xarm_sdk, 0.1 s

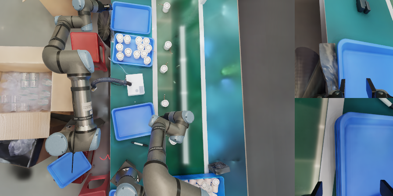R 451 -164 121, -31 27 -91, -68 61 41, 87. L 884 662 99, 66 -12 -74, 44 -74 52, 35. Camera 377 51 1242, 12 -5 -99, 62 -78 12
right.set_servo_cartesian([450.6, -163.8, 121.3, 155.6, -0.5, -131.8])
right.set_gripper_position(848)
left.set_servo_cartesian([884.3, 661.8, 99.2, 145.1, -25.7, 47.7])
left.set_gripper_position(336)

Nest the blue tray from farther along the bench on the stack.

right.set_servo_cartesian([451.5, -165.6, 126.8, 155.7, -0.5, -131.9])
right.set_gripper_position(846)
left.set_servo_cartesian([884.3, 661.7, 99.1, 145.1, -25.7, 47.7])
left.set_gripper_position(338)
